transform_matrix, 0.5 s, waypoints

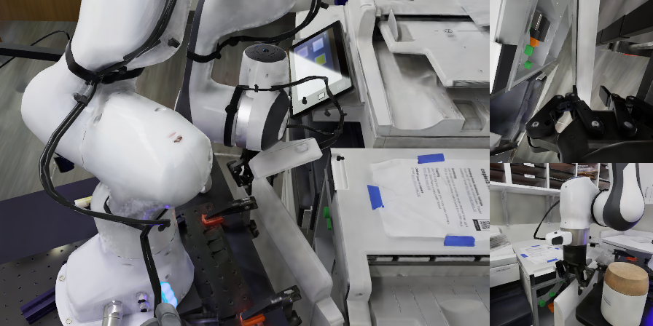R 266 179 -6, -1 -1 -100, -100 -7 1, 47. Camera -11 -460 839, 24 63 -74, 93 -36 0
matrix: 0.068 -0.998 -0.009 0.266 -0.998 -0.068 -0.009 0.179 0.009 0.009 -1.000 -0.006; gripper: 0.047

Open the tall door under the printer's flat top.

matrix: 0.091 -0.996 -0.002 0.272 -0.996 -0.091 -0.005 0.175 0.005 0.003 -1.000 0.051; gripper: 0.053
